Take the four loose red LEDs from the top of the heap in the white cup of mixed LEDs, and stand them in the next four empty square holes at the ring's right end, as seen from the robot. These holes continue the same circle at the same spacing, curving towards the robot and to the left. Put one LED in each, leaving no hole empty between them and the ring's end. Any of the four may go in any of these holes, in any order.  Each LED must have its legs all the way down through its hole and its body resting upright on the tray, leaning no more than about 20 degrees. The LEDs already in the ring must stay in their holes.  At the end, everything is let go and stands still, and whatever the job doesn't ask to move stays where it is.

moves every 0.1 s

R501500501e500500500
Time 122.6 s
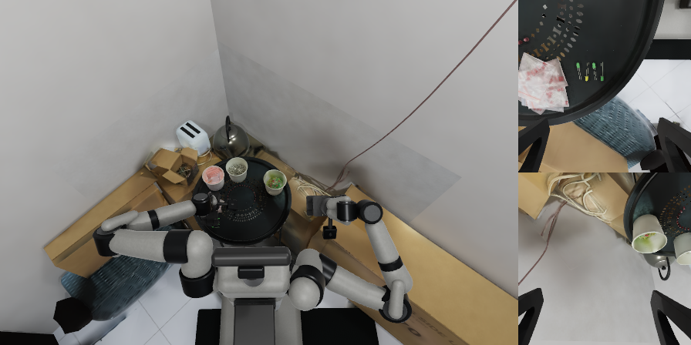C559 R554744363497585553400499496089e596735277 L447788368499600501501501400089e393700315

R503499504500503503500e500501500
R506497507500506505500e500503501
R511496512500509508500e500505502
R516493517501512510500e500506503
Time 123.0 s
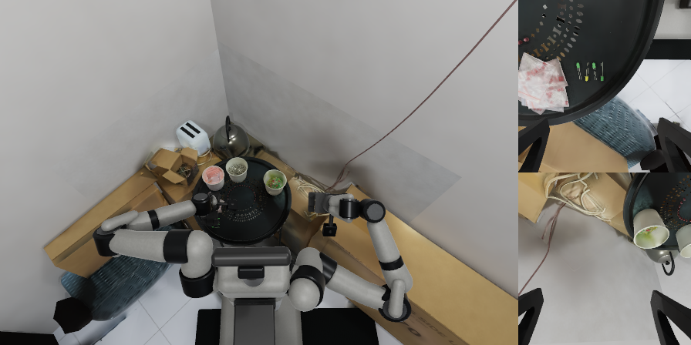C559 R556743366495585553400492504089e596736278 L447788368499600501501501400089e393700315

R520492520501515512500e499507503
R523492522501517514500e499508504
R526492524501519516500e499510506
R529493526500520518500e499511508
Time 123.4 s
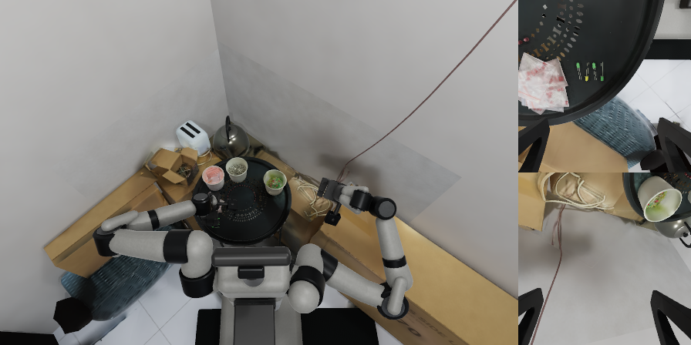C559 R563741373492583555406475524089e596739280 L447788368499600501501501400089e393700315

R532494528500521520500e498512510
R534497529499523521500e498513511
R534501530498523522500e497514513
R534505531497523523500e497514516
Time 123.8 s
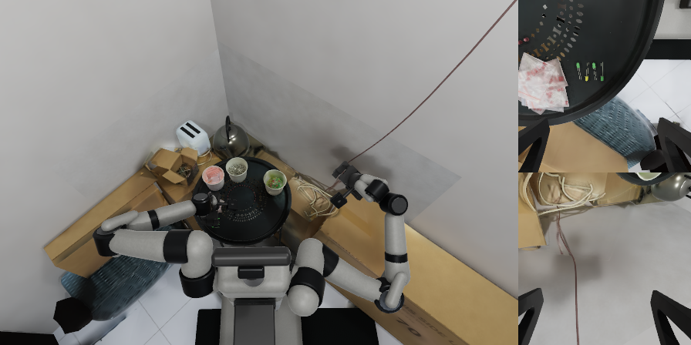C559 R577740387483581556432449553089e595745285 L447788368499600501501501400089e393700315

R532510532496523524500e496514518
R528515533494522525500e495514521
R522520534493521526500e494514524
R516524535491520526500e492513526
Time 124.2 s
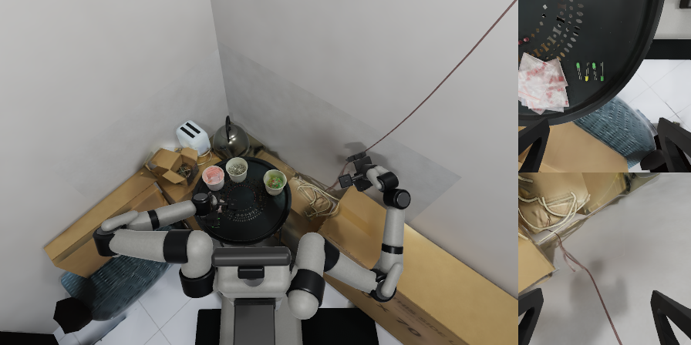C559 R586747398472579554467439572089e593749292 L447788368499600501501501400089e393700315

R506529536489518525500e491512529
R496533537487516524500e490510531
R486534537486514522500e489507533
R476534536484512520500e488505534
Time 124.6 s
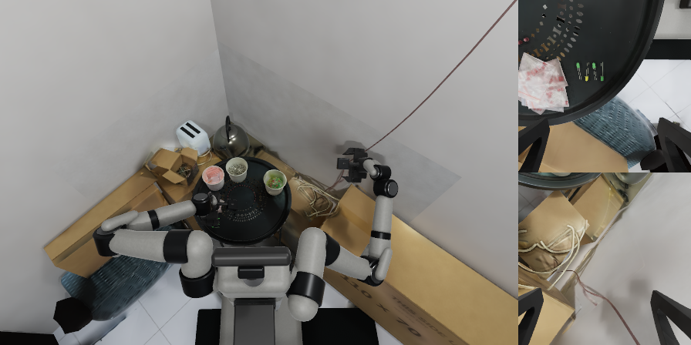C559 R584761413457577547505450587089e589753305 L447788368499600501501501400089e393700315

R466533534483510518500e486503536
R457532531482509515500e484500536
R449530528482507512500e483497536
R443527523481505509500e482494536
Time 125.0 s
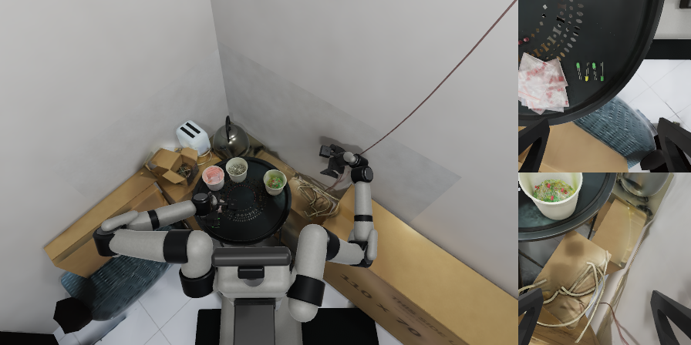C559 R563777426444578529525483595089e582753321 L447788368499600501501501400089e393700315

R441524518482504505500e481491536
R440520513483503501500e481488535
R441518508483502498500e480486533
R446515504484501496500e479485532
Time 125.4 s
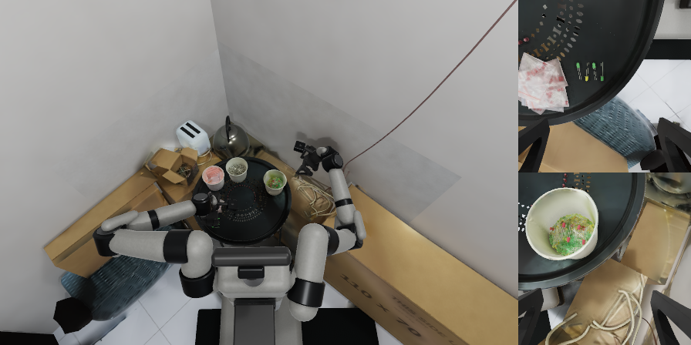C559 R539787429444582509528509595089e574749334 L447788368499600501501501400089e393700315

R450511500486501493500e479483529
R455510496488501490500e480482525
R461508493490501488500e480482522
R469507492492501487500e481482520
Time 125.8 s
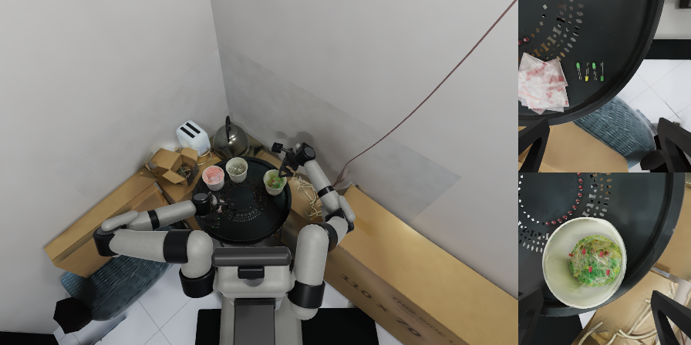C559 R522791426454589496531520593089e567743343 L447788368499600501501501400089e393700315

R475505492494502487500e482482517
R480504493496502487500e483483515
R486503494498502487500e484484513
R491501495499502487500e486485511
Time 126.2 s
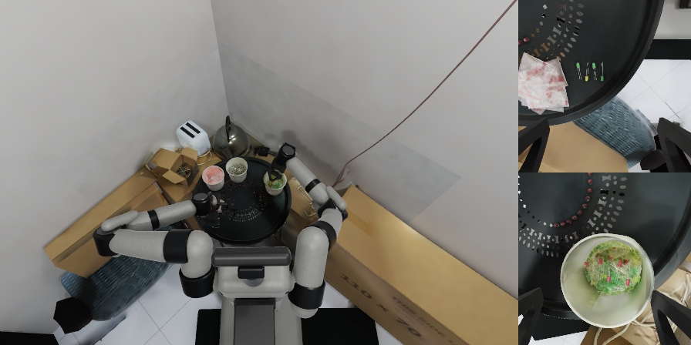C559 R512793422472595489537521591089e560735349 L447788368499600501501501400089e393700315

R495501496500502488500e487487509
R498500498500501490500e489489507
R499500498501501491500e491492505
R500500499501502493500e493494504
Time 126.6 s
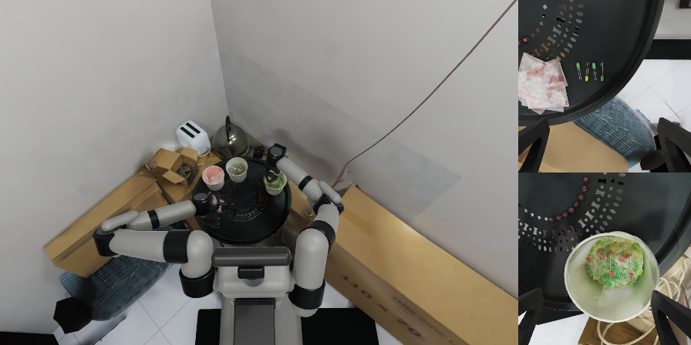C559 R511793420485598490540515590089e556731352 L447788368499600501501501400089e393700315

R500501499500501496500e496497502
R502502500e498499501
R503503500
R503503499
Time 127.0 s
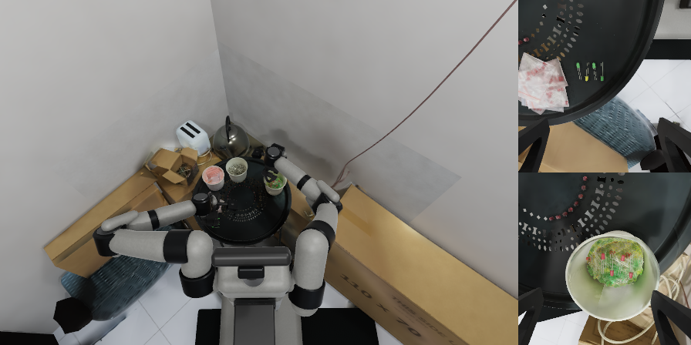C559 R511793420486599490541515590089e555730353 L447788368499600501501501400089e393700315

R502503499
R502502499
hold
hold
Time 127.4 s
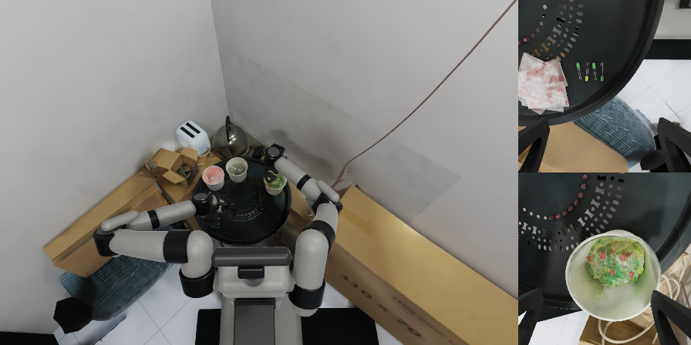C559 R511793420487599490541515590089e555730352 L447788368499600501501501400089e393700315

R500505501500500500460
R500508501500500500460
R500514501501500500460
R499519500501499500460e497503500
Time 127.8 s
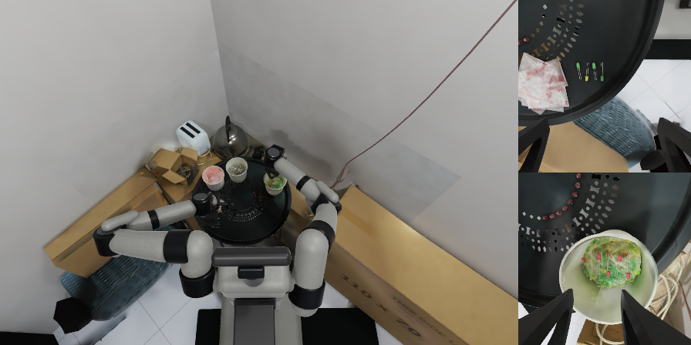C559 R511796421488599492542513590031e554732352 L447788368499600501501501400089e393700315

R499525498500500500471e496504500
R498525497499500500487
R494523498
R494524497
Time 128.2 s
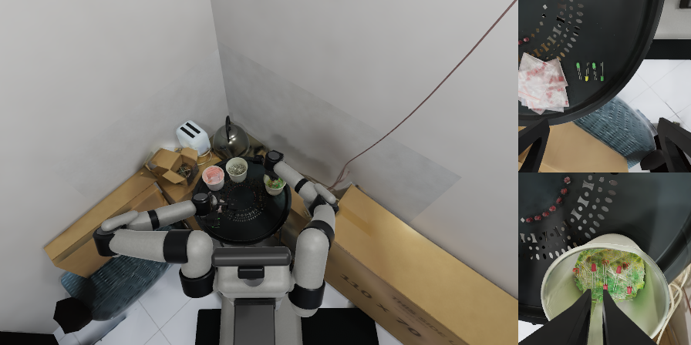C559 R511806420489599491542513590009e552734352 L447788368499600501501501400089e393700315

R495522496
R497518498
R497511500
R498508500
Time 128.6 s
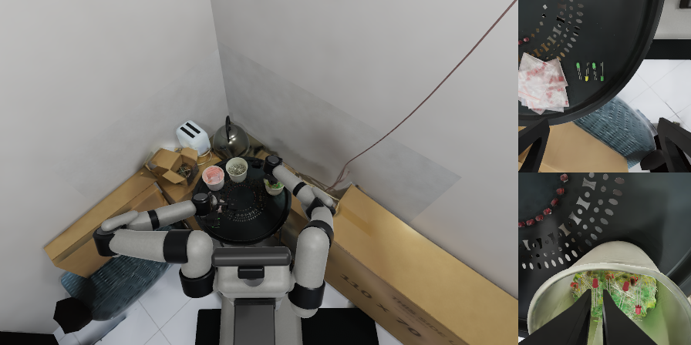C559 R510812419488599491542513590009e551738351 L447788368499600501501501400089e393700315

R499504501
R499501501
hold
hold
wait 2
